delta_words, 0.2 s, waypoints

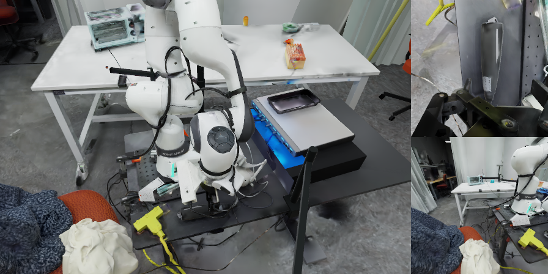R 6 786 546, -10 98 18, -20 -20 96, 88. Camera 888, 0 68 73, 100 0 0

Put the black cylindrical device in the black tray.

R left 3 down 12 near 3 tipleft 1 close 1
